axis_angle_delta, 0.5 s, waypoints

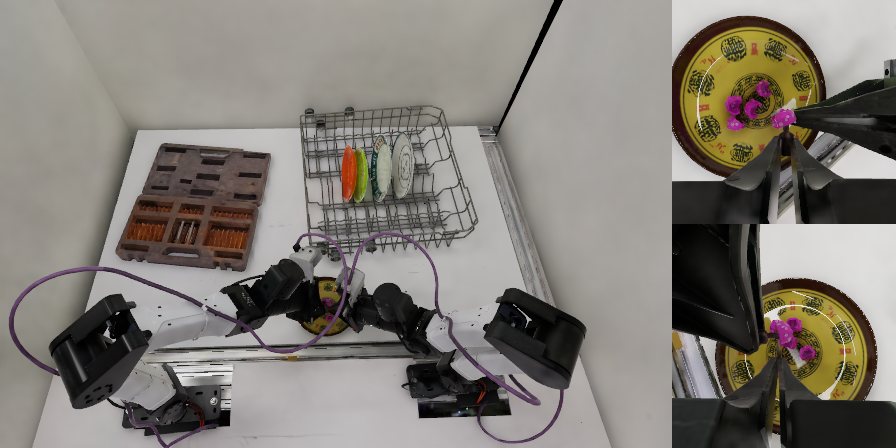R 173 -54 56, 47 80 -38, 85 -53 -5, 2. L 171 -22 72, 34 -64 -69, -49 -74 45, 10. Camera -166 -9 984, 52 -7 -85, -10 -99 2

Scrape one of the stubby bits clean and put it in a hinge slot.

right position: 3.5 -3.0 -0.4; rotation: -0.23 -0.08 -0.97 11.9; gripper: 0.0
left position: -1.8 0.6 -1.0; rotation: 0.33 0.70 -0.63 4.7; gripper: 0.0
